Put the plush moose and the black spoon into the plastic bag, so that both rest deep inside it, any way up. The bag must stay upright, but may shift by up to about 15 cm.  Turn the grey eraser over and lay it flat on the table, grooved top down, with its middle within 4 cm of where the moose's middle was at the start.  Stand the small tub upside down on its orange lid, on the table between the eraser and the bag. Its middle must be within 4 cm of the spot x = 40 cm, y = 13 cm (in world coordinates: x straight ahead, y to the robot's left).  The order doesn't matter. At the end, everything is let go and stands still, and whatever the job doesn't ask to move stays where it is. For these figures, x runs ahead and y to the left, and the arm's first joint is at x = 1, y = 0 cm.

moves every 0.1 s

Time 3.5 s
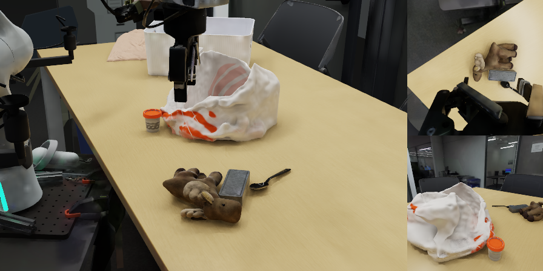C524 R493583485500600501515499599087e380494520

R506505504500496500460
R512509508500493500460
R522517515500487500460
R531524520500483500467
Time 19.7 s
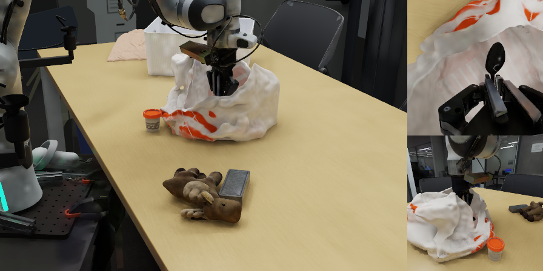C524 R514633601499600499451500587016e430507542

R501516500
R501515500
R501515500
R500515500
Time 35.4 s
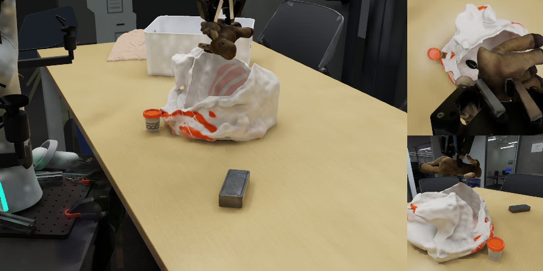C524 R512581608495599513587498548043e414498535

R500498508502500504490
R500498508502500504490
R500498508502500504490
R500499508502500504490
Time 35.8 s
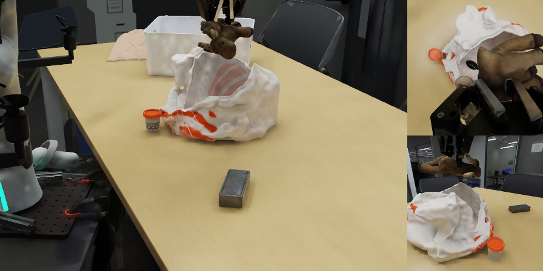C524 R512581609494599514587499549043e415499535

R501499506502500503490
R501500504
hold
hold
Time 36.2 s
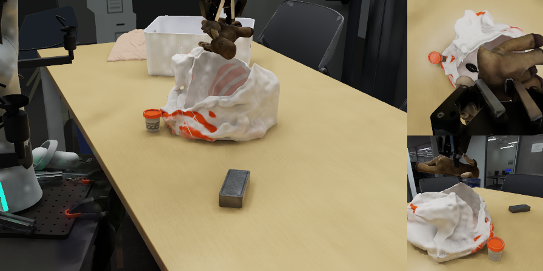C524 R512581611491598515587500548043e417500536

R499499498
R499499498
R499499498
R499499498
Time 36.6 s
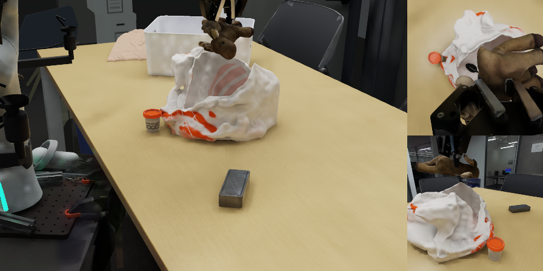C524 R512581611491598515588500548043e417500536

R499499498
R498499498
R498499499
R498499499
R498508499
R498517500
R499531500
R500543501
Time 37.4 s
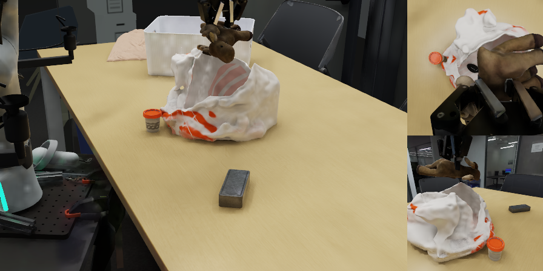C524 R511585610490598515588501548043e418500536

R502551502
R503555502
R504555503
R504554503
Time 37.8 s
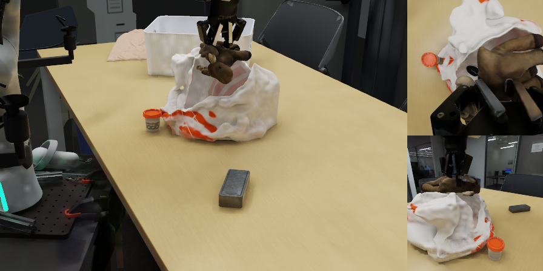C524 R511599610490598515588502547043e420501537

R504553502
R504553502
R504553502500498498490
R504551502500498497490
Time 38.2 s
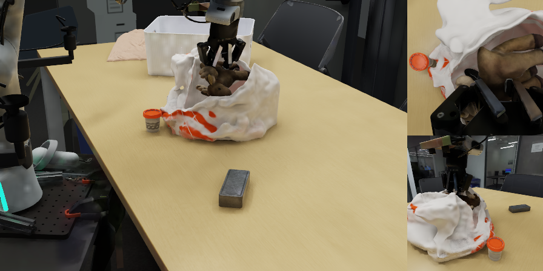C524 R511613610489598516588502547043e425503538

R504539502499498497490
R504535501499497497490
R504530501499497497490
R505528501499497496490
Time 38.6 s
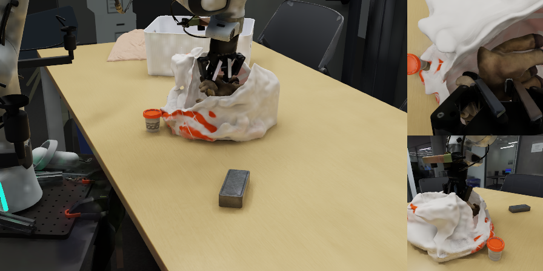C524 R511622611489598517589502546042e429505539

R504527500498497496490
R504522500498497496490
R504520500498497497490
R504518500498497497490
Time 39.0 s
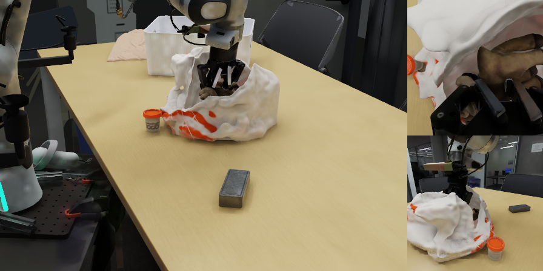C524 R510627611489598516589503546042e431507539

R505517500498497496490
R505518500498497496490
R505518500498497496490
R504517500498497496490
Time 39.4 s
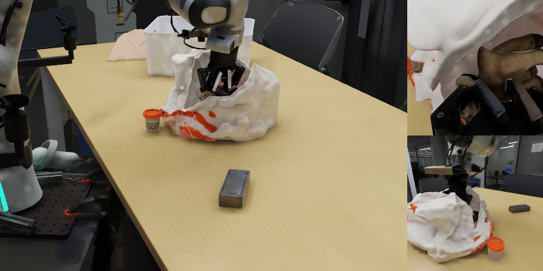C524 R511630611489598516589502546042e432508540

R504514500498497496490
R504512500498497496490
R504509499498497496490
R504509499498497497490
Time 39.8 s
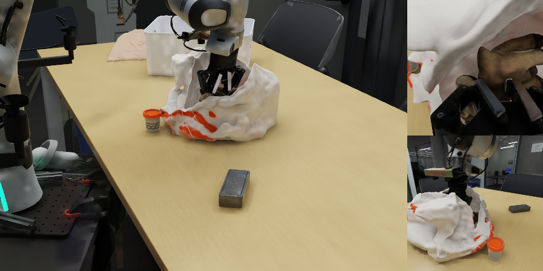C524 R511631611489598517589502546042e433508540

R504508499498497497490
R504508499498497497490
R503507500499498497490
R502506500
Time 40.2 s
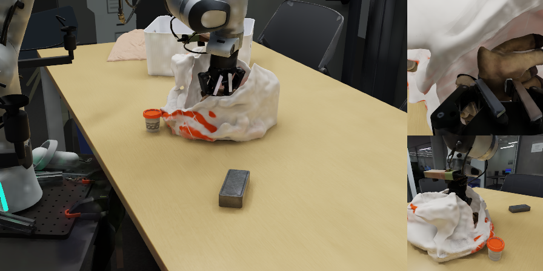C524 R511633611491598515588501548042e433508541

R501503500
hold
hold
hold
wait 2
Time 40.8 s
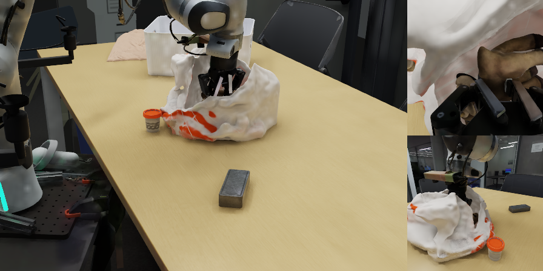C524 R512633611491599515588500548042e433509541

R499499500500500500529
R499499500500500500529
R499499500500500500529
R499498500500500500521
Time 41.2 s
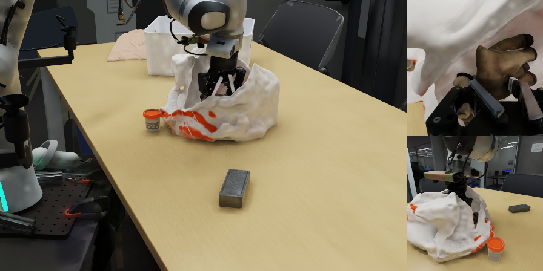C524 R512633611492599515588500548063e433508541

R499484500500500500512
R499470500
R499446500
R497428499
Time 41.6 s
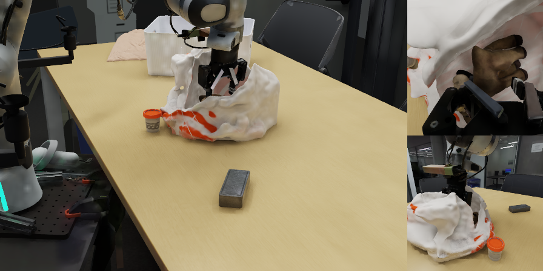C524 R513626611493599515587499549071e430506540

R490418497498498500500
R484416496496496500500
R471438492492491497500
R461460489488487494500
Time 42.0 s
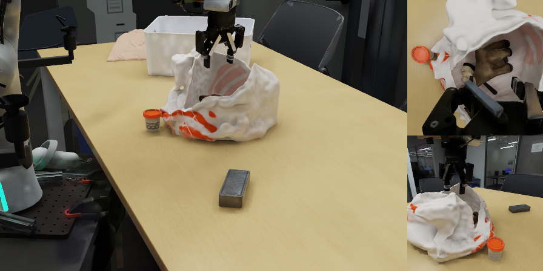C524 R510603610496599510584498554071e419500537

R454481485486483490500
R448494481485482489500
R447499478485481487500
R448499476486481485500
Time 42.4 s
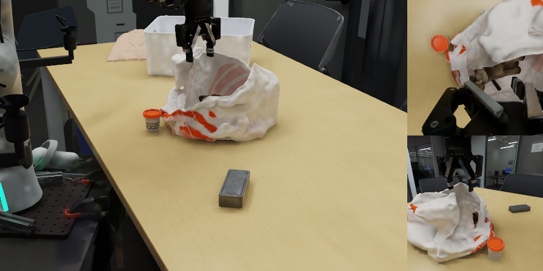C524 R497600607507600496572498569071e406496535

R450500476487481484500
R451500476487481483500
R454503476488481483500
R456506477489482482500
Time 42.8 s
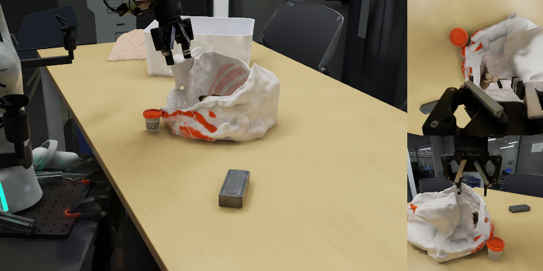C524 R484601602524596486555498584071e391494530

R460512478490482481500
R464516479491483481500
R467522480492483480500
R470525482493483480500
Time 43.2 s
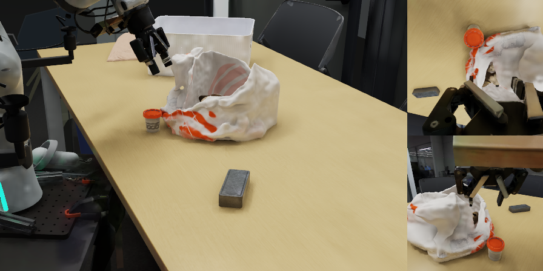C524 R473606599545588485535498594071e377495526

R474530483494483480500
R479532484495484480500
R488524486497489485500
R492522487498492487500
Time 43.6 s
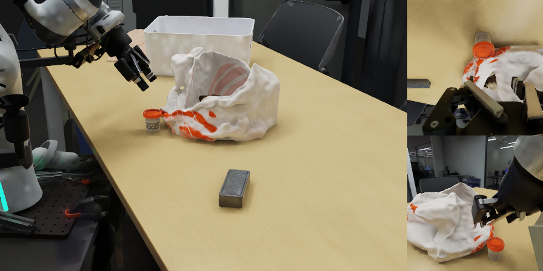C524 R466616596562578490517499598071e369496527

R497519491498493489500
R498518493499493489500
R498518494499494491500
R499513494500496493500e496503514
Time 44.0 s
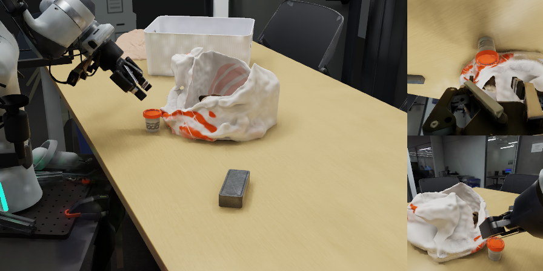C524 R464621594570571494508500600071e365498531

R500510495500498494500e498502511
R500509497500498495500
R500510498500498495500
R500511497500498496500
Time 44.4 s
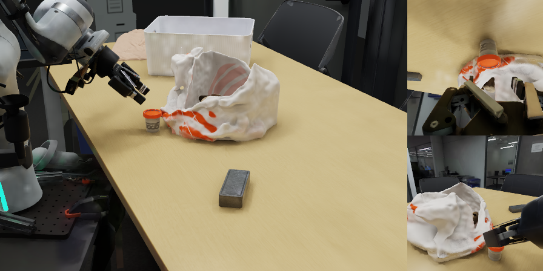C524 R463623594575567497504501600071e364498533

R500512497501498496500
R500511497501499497500
R500509498
R501507499
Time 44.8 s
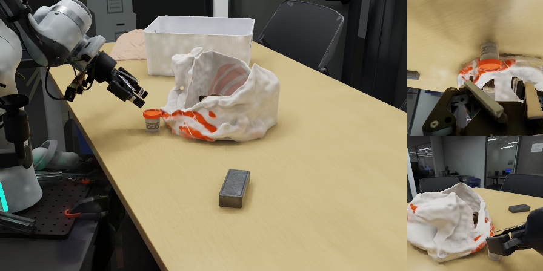C524 R463625593577564499501501600071e364499535

R501505499
R502505499
R502504499
R502504499
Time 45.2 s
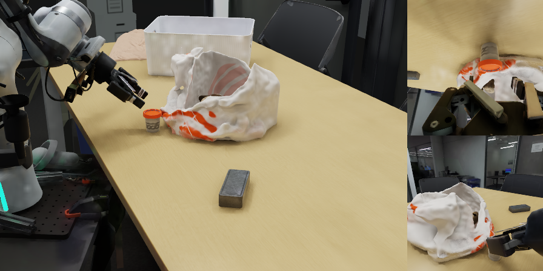C524 R463625593577564499501501600071e364499536

R502504500
R501503501
R500502502
R500501503
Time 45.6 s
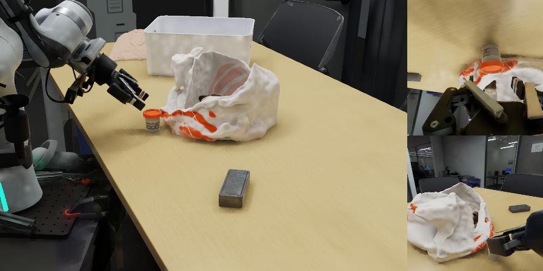C524 R463626592577564498502500600071e364499537

R500500503
hold
hold
hold
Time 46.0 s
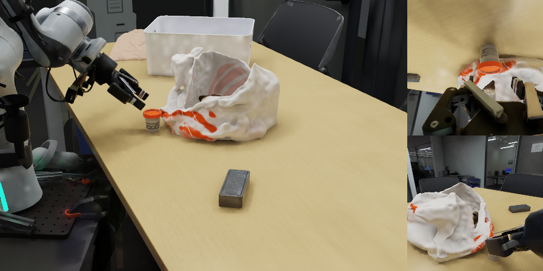C524 R463626593577564498502500600071e365499537

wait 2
R503505499
R505510498
R507515498
R508517499
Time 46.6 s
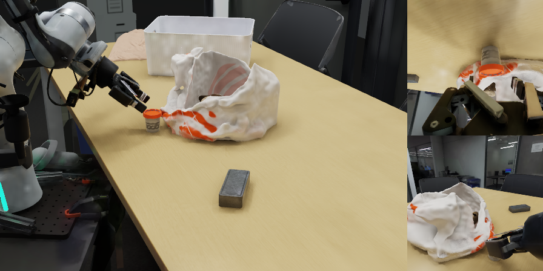C524 R464629593577564499501500600071e368498539

R509516500
R507514501
R506511501
R505510501
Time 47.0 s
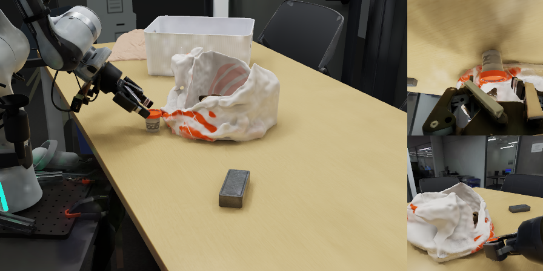C524 R466633593577564499501500600071e377497541

R505509500
R505510499
R505509499
R503507499
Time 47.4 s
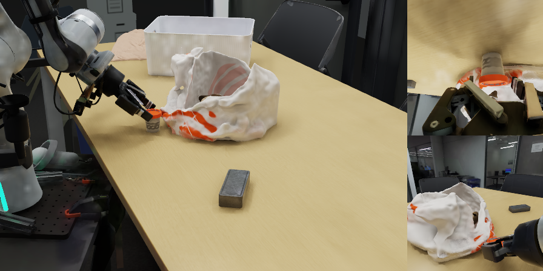C524 R468635593577564499502499600071e383496541

R502504499
R501502499
R501501498
R501500497
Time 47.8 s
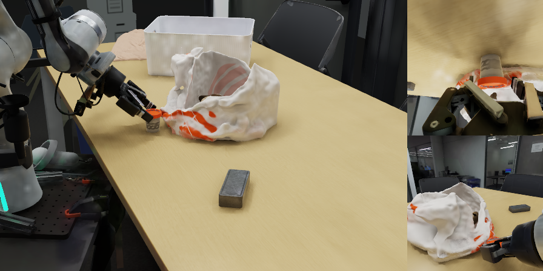C524 R468635593576565499502499600071e386496541

R501500496
R500500497
R499501497
R499501497
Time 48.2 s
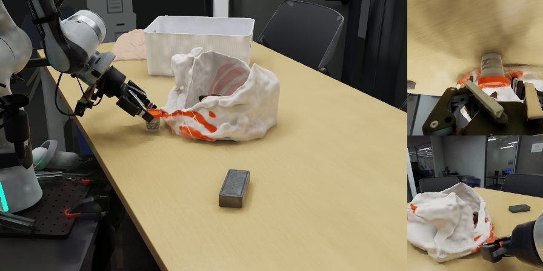C524 R468635593577564499502500600071e387496541

R499501498
R499501498
hold
hold
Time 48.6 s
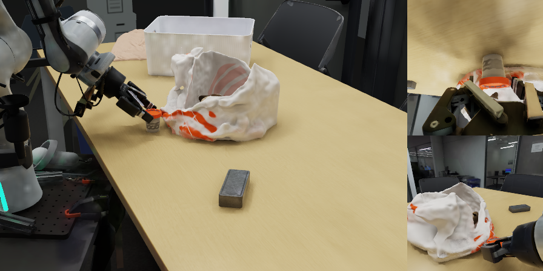C524 R468636593577564498502500600071e387496541

hold
hold
hold
R500499500500499500460
R500499500500499500460
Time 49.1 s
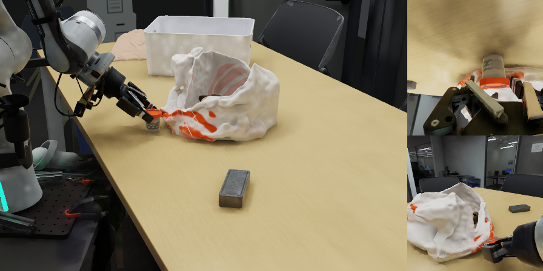C524 R468636593577564498502500600063e387496541

R500499500500499500460
R500499500500500500460
R499499500500500500460
R499499500500500500460
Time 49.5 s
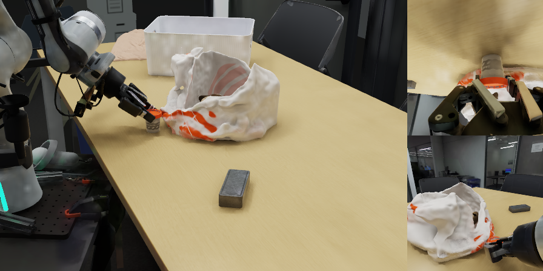C524 R468636593577564498502500600051e386496541

R500489499500502503460
R501480498500503506490
R502474495501507512490
R505470494501509516490
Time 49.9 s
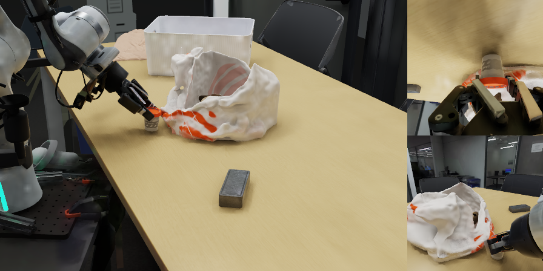C524 R468633591569572494508500600051e381496540

R507471492502510518490
R507475491503510520490
R506483489504510522490
R505490487505510523490
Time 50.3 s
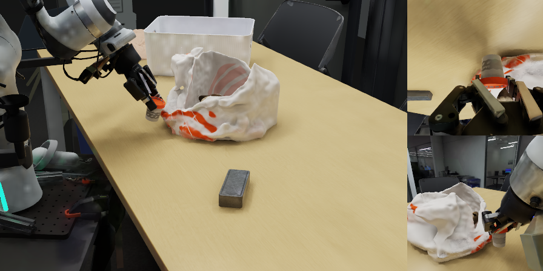C524 R471626588552584489522499598051e377495532

R507495484505511524490
R508499483506511524490
R510501484507511525490
R512503485508511525490
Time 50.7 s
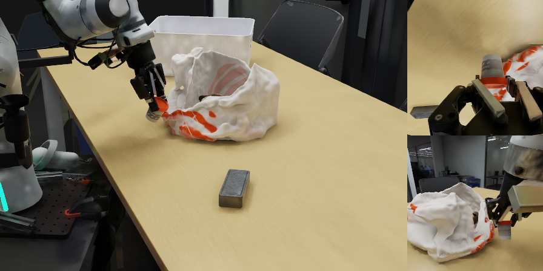C524 R473625581530595490535499594051e381494526

R515504485509511525490
R517505485510511525490
R519506483511511524490
R521506483512511524490
